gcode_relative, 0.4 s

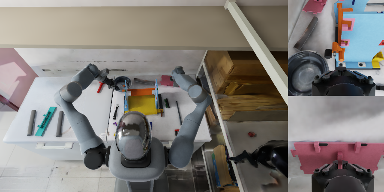R 767 -319 47, 49 -7 -87, 15 99 0, 12. L 599 184 136, 3 -56 -83, -100 -4 -1, 0. Camera -174 -43 1177, 56 1 -83, 1 -100 -1

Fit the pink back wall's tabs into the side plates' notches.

T1 G91 G1 X-36.6 Y4.4 Z26.1 A6.9 B2.0 C-3.3 S0.0
T2 G91 G1 X-25.6 Y15.1 Z31.0 A0.0 B-1.2 C-4.2 S28.0
